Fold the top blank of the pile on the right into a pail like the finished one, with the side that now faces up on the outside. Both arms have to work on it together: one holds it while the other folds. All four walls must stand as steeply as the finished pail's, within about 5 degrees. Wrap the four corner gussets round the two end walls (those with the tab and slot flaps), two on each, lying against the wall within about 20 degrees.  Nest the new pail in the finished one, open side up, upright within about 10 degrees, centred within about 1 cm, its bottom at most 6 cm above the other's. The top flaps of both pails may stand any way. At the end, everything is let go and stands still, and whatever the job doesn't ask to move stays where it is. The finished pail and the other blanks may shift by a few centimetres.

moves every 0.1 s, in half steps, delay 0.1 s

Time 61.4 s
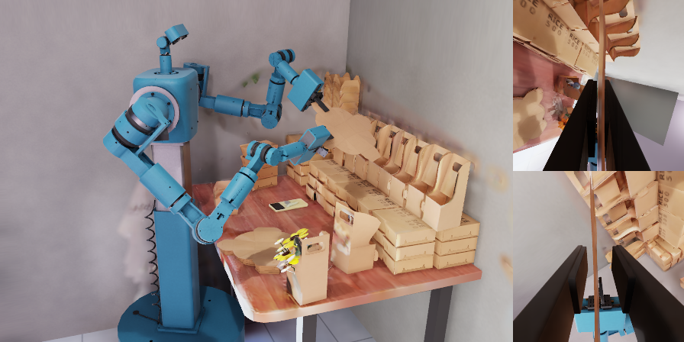C520 R563618667567502574455581538021e462665582 L565603703561557446542418462002e515627777

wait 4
R501506490
R504514481
R506518477
R503516475
R503516475
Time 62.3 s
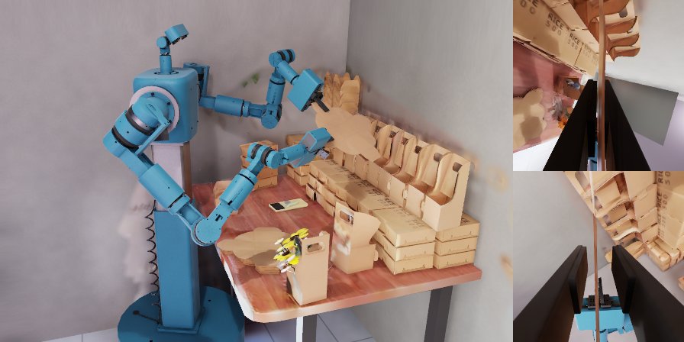C520 R563620664567501575456581538021e461665579 L565603703561557446542418462002e515627777

R504512481
R508512483
R510516481
R510516479
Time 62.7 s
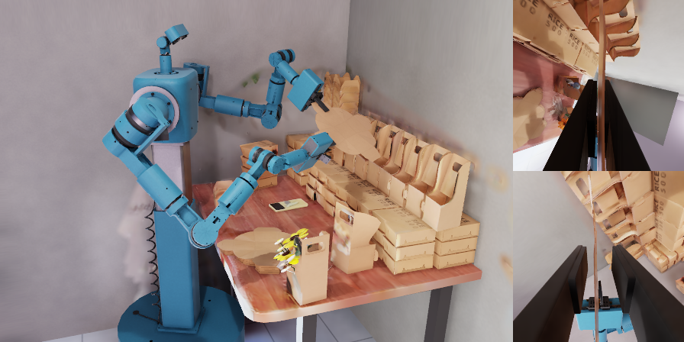C520 R565623660567501574456581538021e459665575 L565603703561557446542418462002e515627777

R510514483
R510512485
R508512485
R507510487
